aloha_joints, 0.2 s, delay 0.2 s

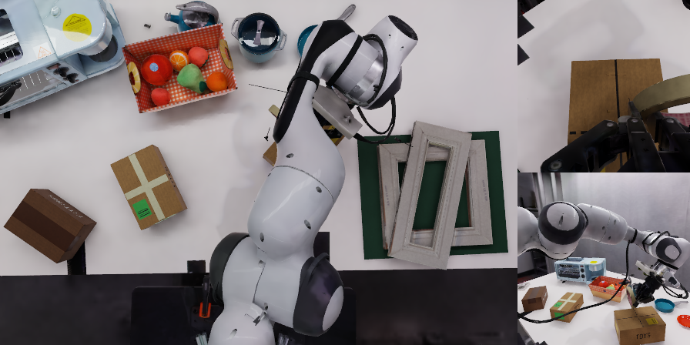R joints -2 61 -34 -58 39 74 10, 590 -150 157, -46 43 -78, 68 73 0, 13. Camera 441 -23 1165, 6 -2 -100, 0 -100 2
[-0.037, 1.066, -0.595, -1.019, 0.673, 1.283, 0.175, 0.15]

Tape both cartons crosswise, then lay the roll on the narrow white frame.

[-0.068, 1.118, -0.588, -0.934, 0.678, 1.260, 0.183, 0.00]
